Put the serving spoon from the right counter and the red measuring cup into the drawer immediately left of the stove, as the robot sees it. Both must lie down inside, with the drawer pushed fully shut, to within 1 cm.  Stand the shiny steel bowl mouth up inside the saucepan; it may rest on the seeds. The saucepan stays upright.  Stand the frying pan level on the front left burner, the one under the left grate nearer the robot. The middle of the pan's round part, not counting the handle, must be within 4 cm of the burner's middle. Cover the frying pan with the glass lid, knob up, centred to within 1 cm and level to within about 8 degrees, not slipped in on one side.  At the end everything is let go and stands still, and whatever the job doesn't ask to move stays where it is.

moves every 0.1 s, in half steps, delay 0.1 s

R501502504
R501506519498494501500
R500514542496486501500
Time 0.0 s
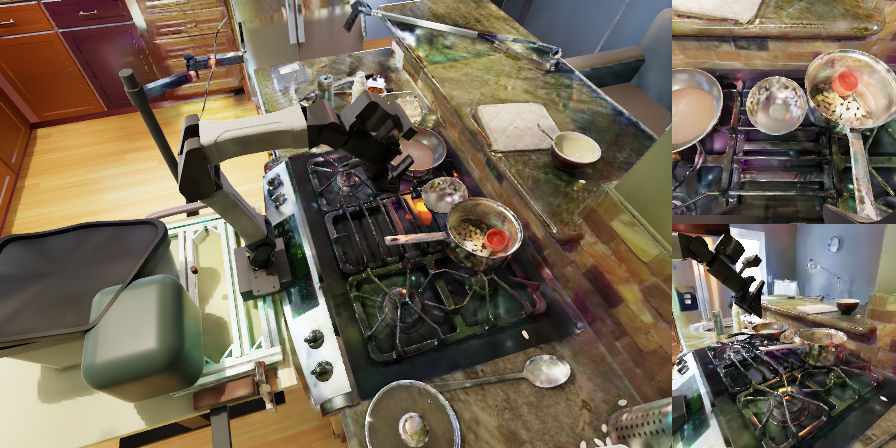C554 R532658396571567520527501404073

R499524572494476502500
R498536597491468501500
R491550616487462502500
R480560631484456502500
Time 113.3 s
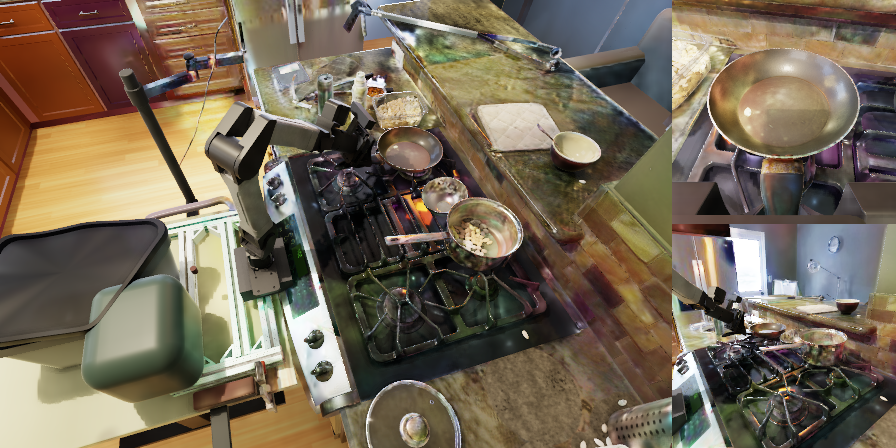C554 R522690446576555535542499409028

R429446476509506489490
R433456471509510489490
R435462470512512489490
R430468466510514490490
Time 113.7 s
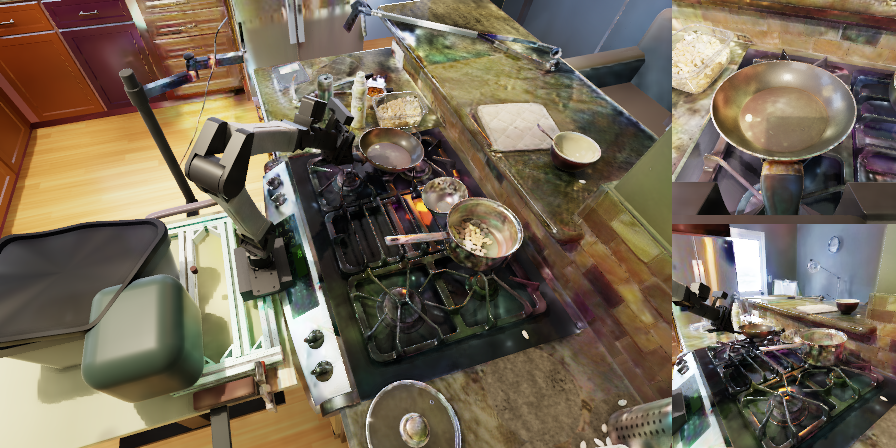C554 R508687444576554537545498411027

R428472468510514490490
R430476466510516490490
R440478467511516492490
R442482463511518492490
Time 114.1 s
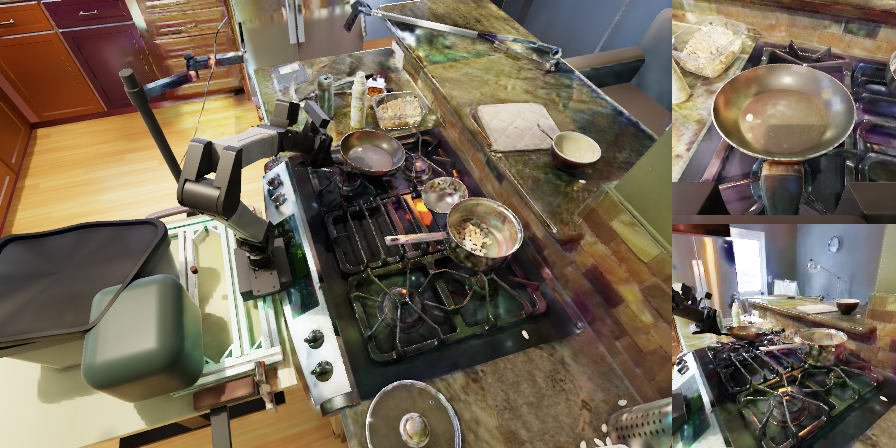C554 R494686440575553539547498412027

R440486459510518490490
R459488466509518491490
R466496465507518493490
R475500468507520493490
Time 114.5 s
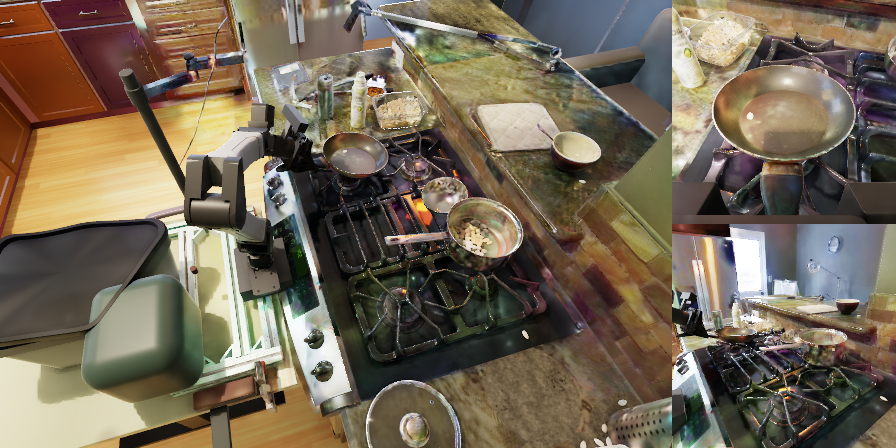C554 R482686437576552539547499412027

R482500468506518491490
R483506473505514494490
R490512475505514494490
R495510479503512493490
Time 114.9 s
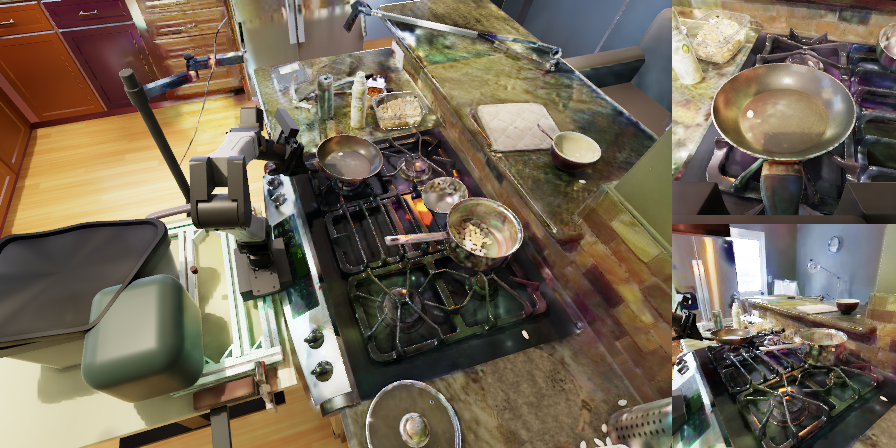C554 R477687435577551538544500410027

R498514480501510494490
R500516483499508496490
R502516482499506496490
R503518483498506494490
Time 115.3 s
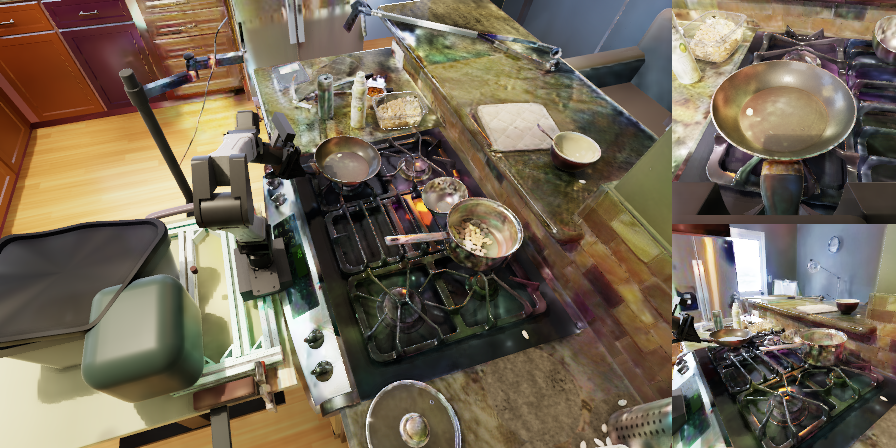C554 R475689434578551537542502409027

R504518485498506494490
R504518488499506496490
R506514491501506494490
R506510491501506494490
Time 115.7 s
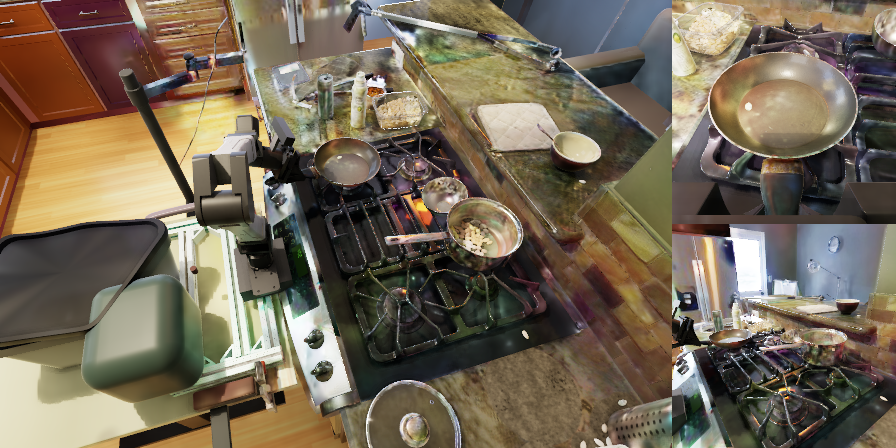C554 R475692433578552535541500409027

R505506494502504496490
R507500495504504495490
R507498495504504495490
R507498495504504495490
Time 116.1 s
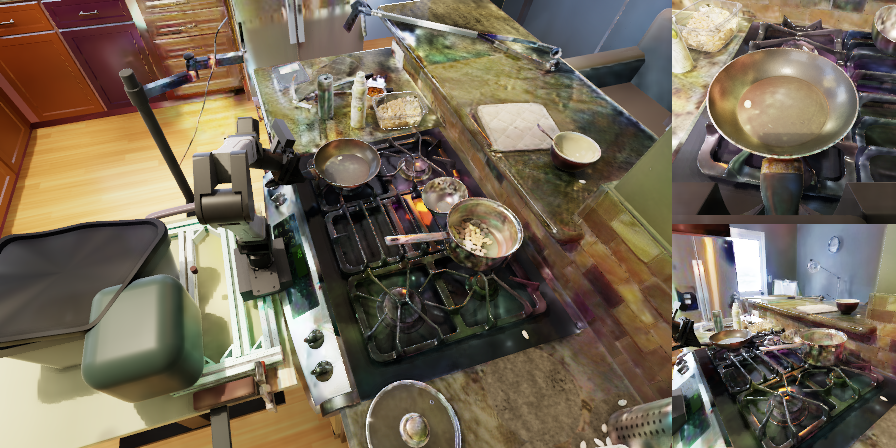C554 R475694433578552535541500409027

R507498495504504495525
R507498495502504496525
R504498495502504496524
hold
hold
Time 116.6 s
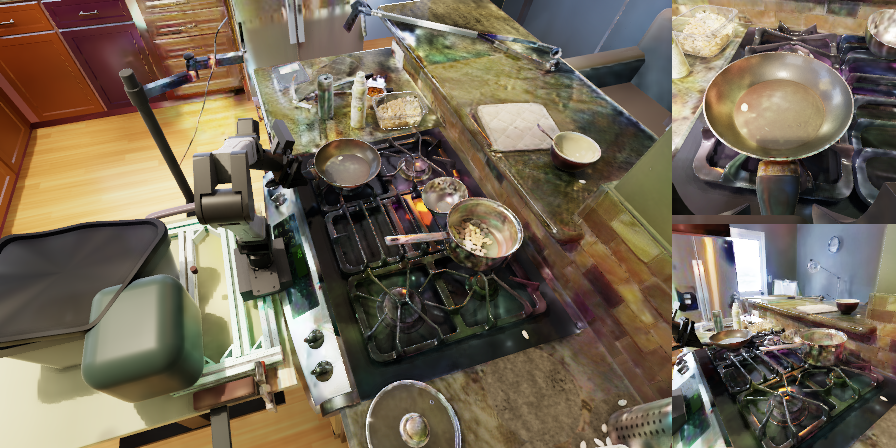C554 R476693432580550534539500408053

hold
hold
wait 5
R499494498
R497484500
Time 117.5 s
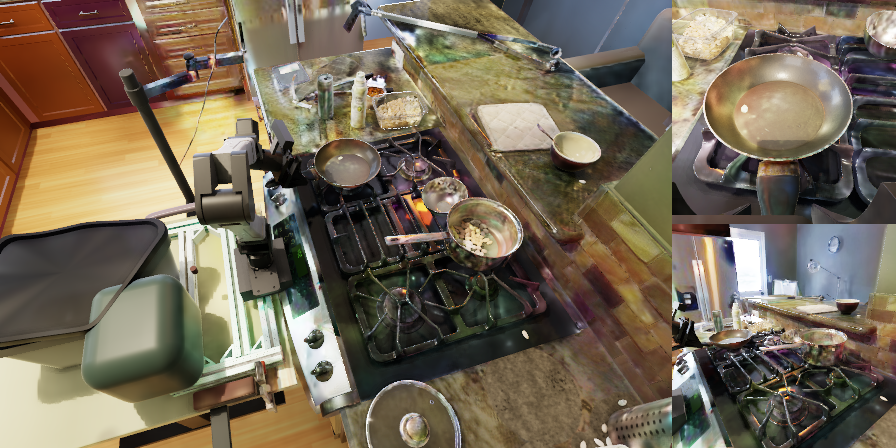C554 R476693432580549534539500408053

R497472500
R496458505
R505438507
R512428506502502503500
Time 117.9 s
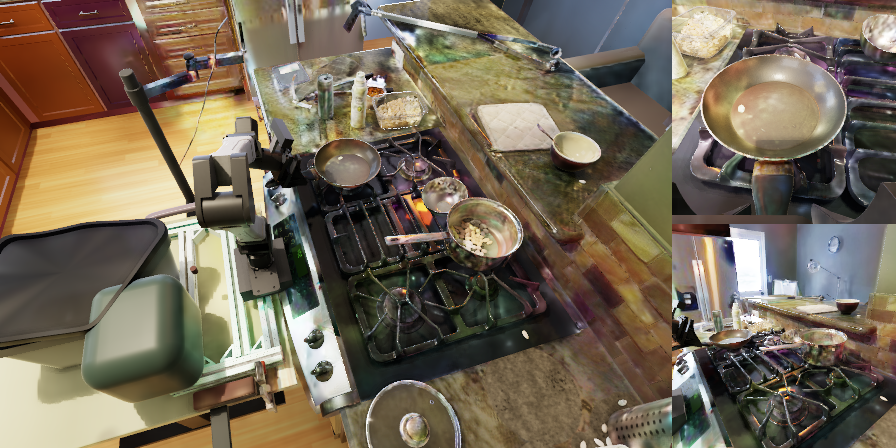C554 R476690431580550533539499408053

R539434500498504504500
R563448495492504506500
R556468492487500506500
R556478502489496508500
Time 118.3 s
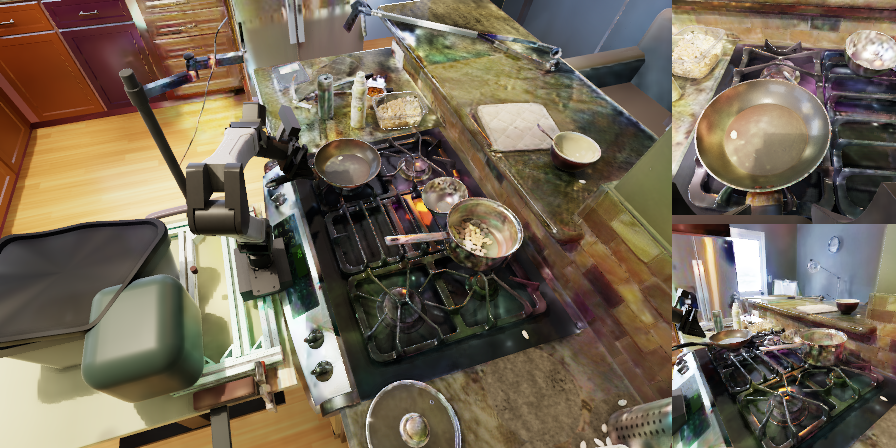C554 R483682429582551528533499405053

R560478516493492507500
R579476518496496508500
R558478523499492506500
R556480527499490506493
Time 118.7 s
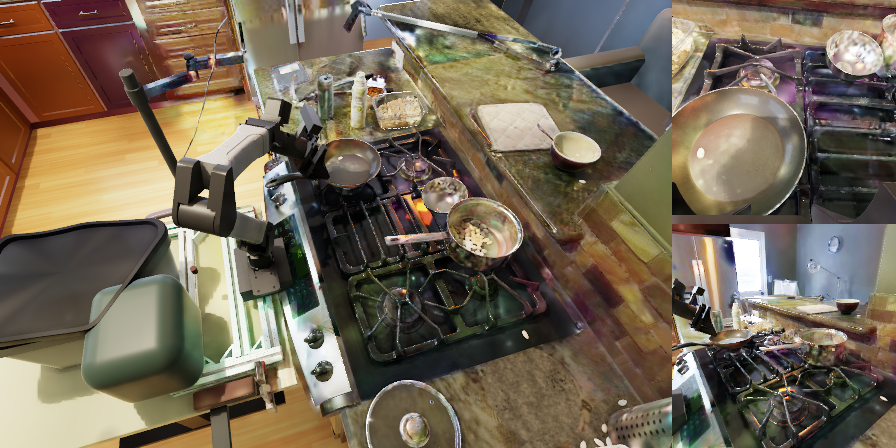C554 R494681426580556520528495404053

R565480525499490506493
R585478520499494506500
R565478520501494502500
R563476524501490502495
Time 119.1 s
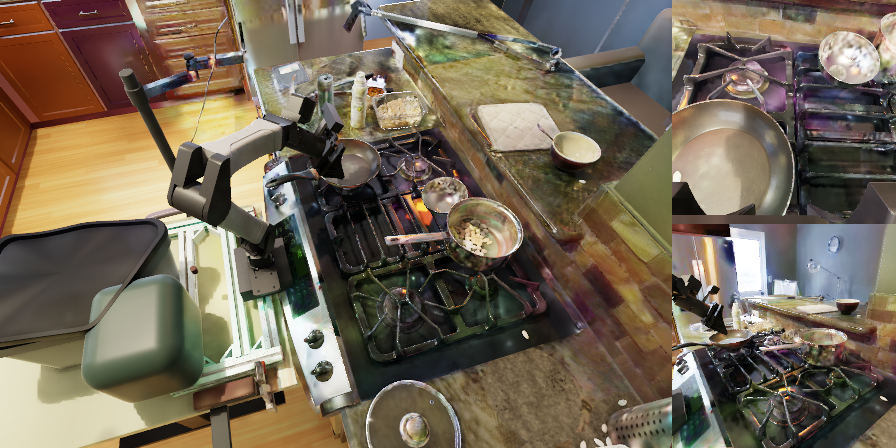C554 R504680425578560516526492404045

R569476522501490504500
R592476513501496504500
R572478512
R566478514503492500500
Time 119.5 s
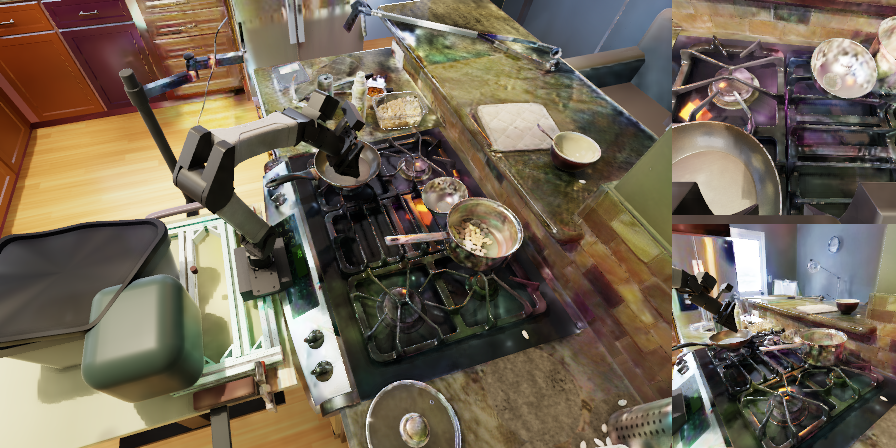C554 R515679424576564513524491403040

R572478512501492502500
R592476509500496503500
R600476500500498503492
R598476500500496503492
